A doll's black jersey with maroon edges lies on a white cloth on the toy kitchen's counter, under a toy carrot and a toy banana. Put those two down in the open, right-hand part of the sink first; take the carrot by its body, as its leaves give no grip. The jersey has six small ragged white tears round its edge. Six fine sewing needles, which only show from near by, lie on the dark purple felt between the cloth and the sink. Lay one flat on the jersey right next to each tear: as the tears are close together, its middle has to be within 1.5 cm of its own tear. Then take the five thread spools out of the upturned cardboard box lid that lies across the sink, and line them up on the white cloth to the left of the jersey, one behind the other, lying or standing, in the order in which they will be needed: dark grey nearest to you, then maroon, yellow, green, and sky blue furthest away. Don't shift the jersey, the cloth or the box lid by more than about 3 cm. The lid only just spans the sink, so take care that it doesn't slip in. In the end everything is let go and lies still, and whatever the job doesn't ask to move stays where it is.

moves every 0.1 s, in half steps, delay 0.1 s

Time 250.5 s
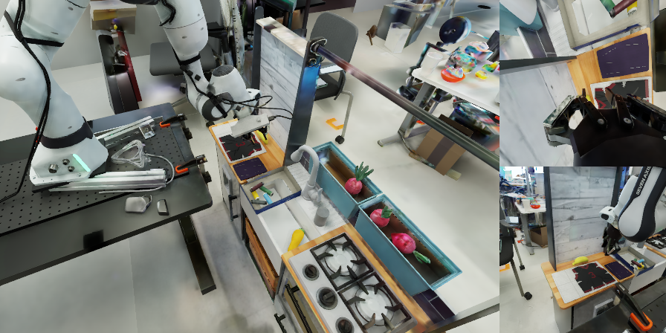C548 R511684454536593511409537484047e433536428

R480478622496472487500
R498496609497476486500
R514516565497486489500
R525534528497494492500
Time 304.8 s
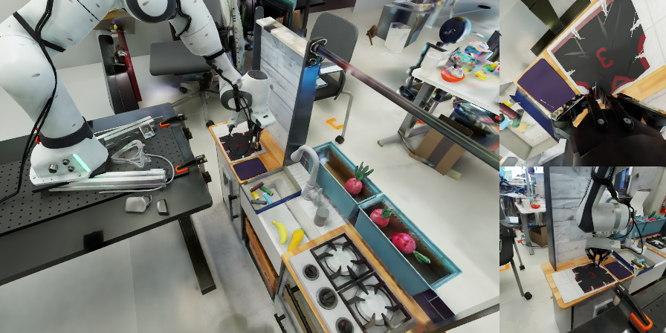C548 R508704460501600500520500598017e433553442

R476422436500456503500
R473436397499430504500
R475450367499410504500
R489474364500400503500
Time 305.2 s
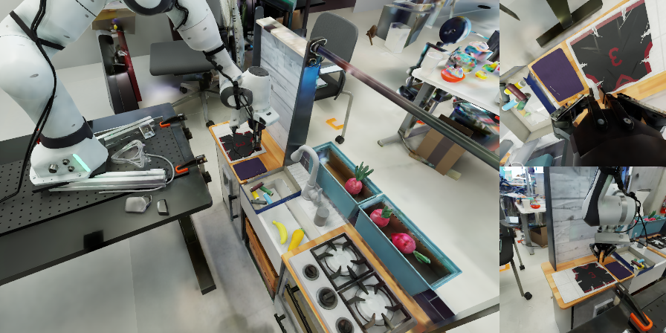C548 R509699452500600499499501600017e433548438

R502494371503396500500
R507508400503410500500
R512516426503422497500
R509518463501446496500
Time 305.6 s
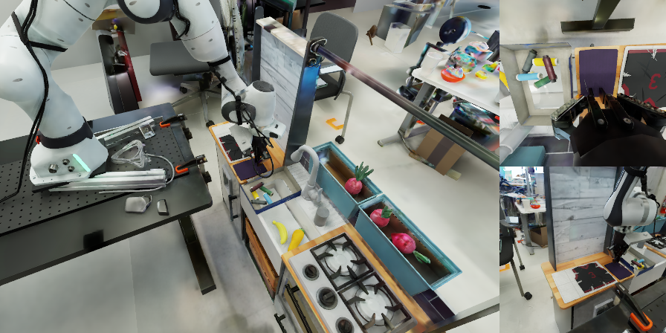C548 R510701432498600499456500590017e439547424

R507518490501464496500
R507514507501478496500
R507508513500484494500
R510506510500488494500
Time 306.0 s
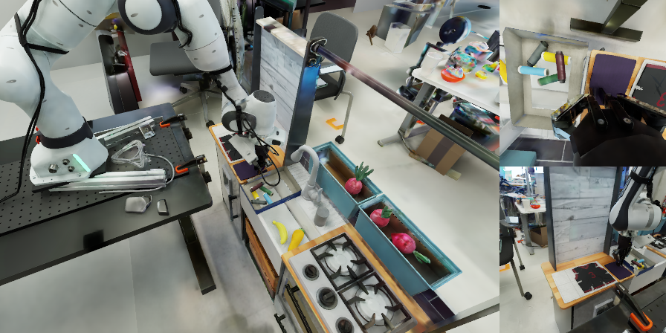C548 R510705428497600500443499582017e442549420

R510508507500490494500
R510508507500490494500
R510508507500490494500
R510508507500490494500
R508508506500490494500
R510508507500490494500
R508508506500490494500
R508508506500490494500
R510508507500490494500
R508508506500490494483
R508508506500490494483
